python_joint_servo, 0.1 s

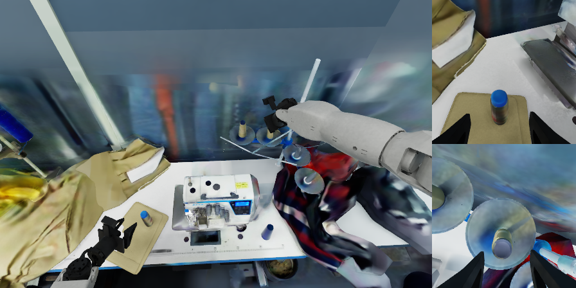R joints -70 -30 92 57 -83 -41 -16, 832 -194 352, 54 0 -84, 34 -91 22, 44. L joints -23 24 8 -88 16 0 27, 462 388 193, 85 -32 -41, -36 -93 0, 55. Torso joints -65. Base. Camera 157 60 1001, 66 0 -75, 0 -100 0
right.servo_j([-1.223, -0.525, 1.609, 1.000, -1.446, -0.718, -0.284])
right.gripper.move(0.044)
left.servo_j([-0.408, 0.424, 0.137, -1.538, 0.274, 0.001, 0.473])
left.gripper.move(0.055)
torso.move(-0.065)
base.move(0.000, 0.000, 0.000)

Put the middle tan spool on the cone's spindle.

right.servo_j([-1.217, -0.481, 1.629, 0.914, -1.422, -0.696, -0.232])
right.gripper.move(0.045)
left.gripper.move(0.056)
